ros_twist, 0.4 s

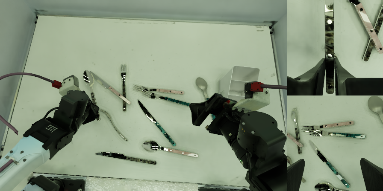R 280 -175 226, 80 21 -56, -6 -91 -42, 82. L 293 193 76, 61 0 -79, 37 -88 29, 12. Camera 157 -4 749, 28 2 -96, 6 -100 -1

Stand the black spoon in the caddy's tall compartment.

right_twist: {linear: {x: 0.065, y: 0.074, z: -0.052}, angular: {x: 0.60, y: 0.17, z: 0.27}}
right_gripper: {position: 0.072}
left_twist: {linear: {x: 0.031, y: -0.044, z: 0.035}, angular: {x: -0.67, y: -0.02, z: -0.26}}
left_gripper: {position: 0.000}
